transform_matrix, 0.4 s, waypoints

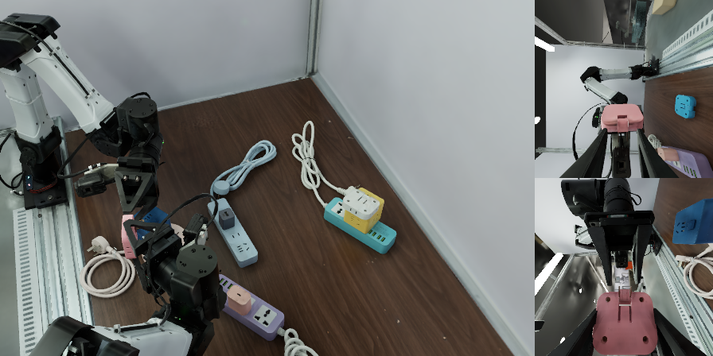R 161 -15 203, -45 89 -1, -5 -4 -100, 64. L 165 41 203, -37 -93 -2, -4 3 -100, 39. Camera 185 -572 896, 24 64 -73, 94 -35 0
right matrix: 0.891 -0.048 -0.452 0.161 0.451 -0.040 0.892 -0.015 -0.061 -0.998 -0.014 0.203; gripper: 0.064
left matrix: -0.928 -0.040 -0.371 0.165 0.370 0.034 -0.928 0.041 0.050 -0.999 -0.016 0.203; gripper: 0.039

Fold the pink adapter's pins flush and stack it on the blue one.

right matrix: 0.938 -0.023 -0.345 0.177 0.344 -0.014 0.939 -0.021 -0.027 -1.000 -0.005 0.206; gripper: 0.023
left matrix: -0.988 -0.060 -0.143 0.184 0.142 0.023 -0.990 0.046 0.062 -0.998 -0.014 0.210; gripper: 0.038
